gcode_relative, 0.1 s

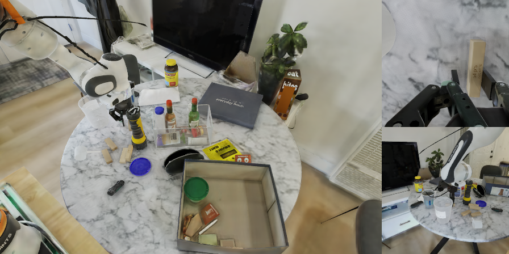R 558 193 30, 0 4 -100, 75 -66 -2, 35. Camera 130 -470 743, 58 40 -71, 58 -81 2

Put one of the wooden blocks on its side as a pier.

G91 G1 X-0.5 Y-0.2 Z0.5 A-0.1 B0.1 C0.2 S35.0
